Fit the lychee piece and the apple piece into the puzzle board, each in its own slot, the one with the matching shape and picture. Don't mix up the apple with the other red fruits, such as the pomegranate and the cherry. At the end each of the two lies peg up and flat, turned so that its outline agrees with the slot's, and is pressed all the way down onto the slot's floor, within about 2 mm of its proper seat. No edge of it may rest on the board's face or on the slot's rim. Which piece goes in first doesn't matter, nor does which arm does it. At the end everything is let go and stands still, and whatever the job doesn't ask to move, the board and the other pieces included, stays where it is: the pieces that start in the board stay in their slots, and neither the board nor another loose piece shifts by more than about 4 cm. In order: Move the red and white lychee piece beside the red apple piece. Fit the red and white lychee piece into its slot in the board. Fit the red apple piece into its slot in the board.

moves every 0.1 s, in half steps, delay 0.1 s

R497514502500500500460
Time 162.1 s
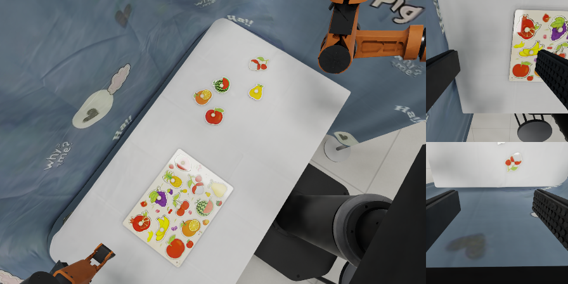C579 R558642359501600502417500556072e558623313 L433668207501600499557501582073e473641174

R491526501500498500460 L502500506
R488546501503492498468 L502500506
R484562501506488498488 L501500504
R479584502508484497500e549564469
R478600503507482496500e563574472
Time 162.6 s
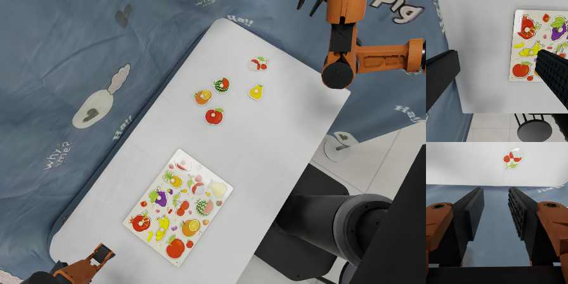C579 R554657361503600507414499550027e564630307 L433668207501600499557501582073e473641174

R479604505508482494500
R476604504509482496500
R478606503509480496500e566556477
R476604504509482496500e570554489
R479604505509482496500
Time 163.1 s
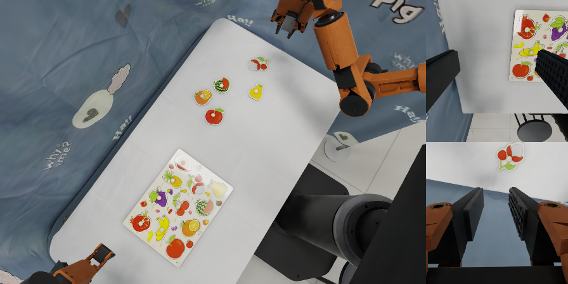C579 R549683363506599516407499537028e578645299 L433668207500600499557501582073e473641174

R479604505508482497500
R482586502506484498500
R484566501506488498500
R487542499503494498500
R492526498
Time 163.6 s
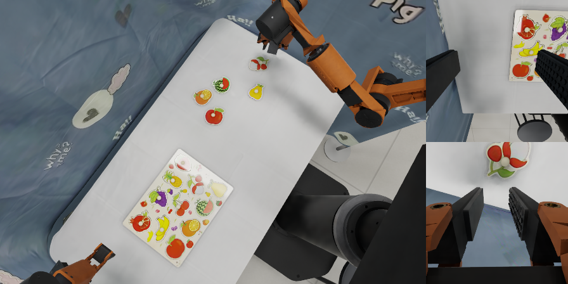C579 R545707365507597524403501524028e590652295 L433668207500600499557501582073e473641174

R494510499
R496500498
R498498497
R496498498
R496498498
R496498498
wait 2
R494510492
R488520486
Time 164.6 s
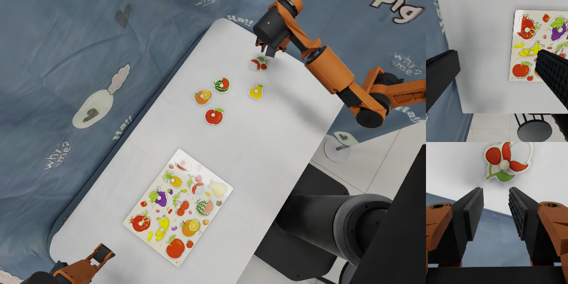C579 R543708365506597524403500524028e590652295 L433668207500600499557501582073e473641174

R485526486
R487530487
R492534491
R494536494
R498530497
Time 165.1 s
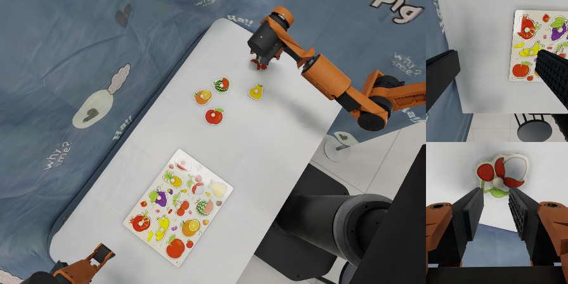C579 R540717362506597524403500524028e591652293 L433668207500600499557501582073e473641174

R499524498
R497514499
R498506501
hold
hold
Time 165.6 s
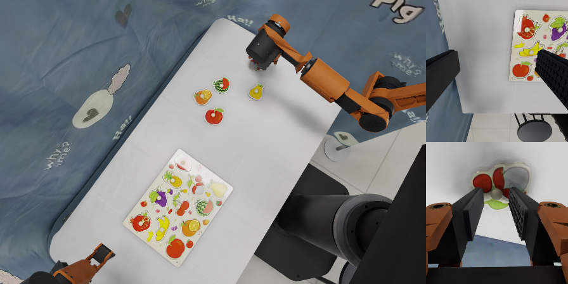C579 R540721361506597524403500524028e592653293 L433668207500600499557501582073e473641174

hold
hold
R500502500500500500472
R500500500500500500472
R500500500500500500484
R500500500500500500490
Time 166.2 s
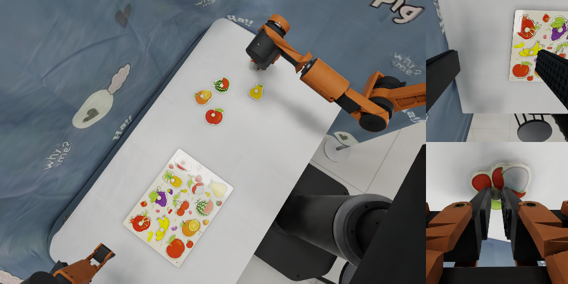C579 R540721361506597524403500524011e592653293 L433668207500600499557501582073e473641174

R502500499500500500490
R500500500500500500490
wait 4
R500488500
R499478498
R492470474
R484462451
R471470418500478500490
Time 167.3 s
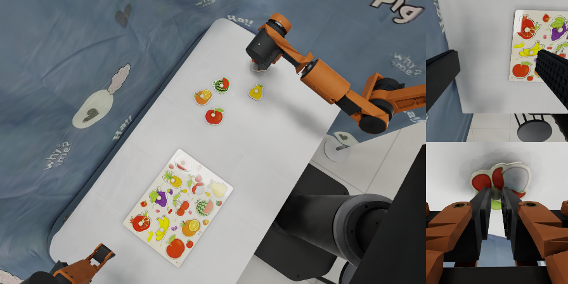C579 R539715356506597524403501524002e592652289 L433668207500600499557501582073e473641174

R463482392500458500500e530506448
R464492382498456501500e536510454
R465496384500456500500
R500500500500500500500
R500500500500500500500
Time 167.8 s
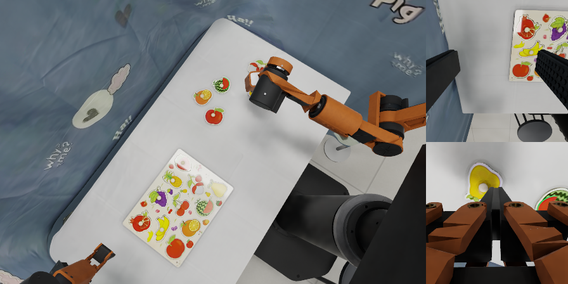C579 R531713334499597523400500496000e597652279 L433668207500600499557501582073e473641174

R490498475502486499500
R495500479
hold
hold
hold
